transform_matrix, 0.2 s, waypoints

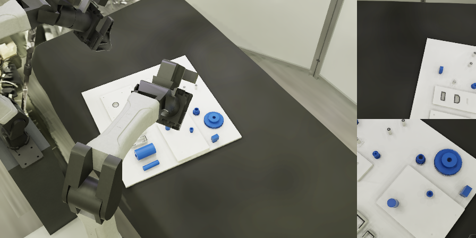R 338 -72 149, 48 25 -84, 45 -89 -1, 33. L 332 250 222, 74 0 -68, -1 -100 -1, 73. Camera -62 -598 1098, 37 45 -81, 78 -63 0
right matrix: 0.753 0.453 0.477 0.338 0.378 -0.892 0.249 -0.072 0.538 -0.008 -0.843 0.149; gripper: 0.033
left matrix: 0.677 -0.009 0.736 0.332 -0.016 -1.000 0.003 0.250 0.736 -0.014 -0.677 0.222; gripper: 0.073

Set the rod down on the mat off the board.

right matrix: 0.756 0.525 0.392 0.337 0.469 -0.851 0.235 -0.040 0.457 0.007 -0.889 0.119
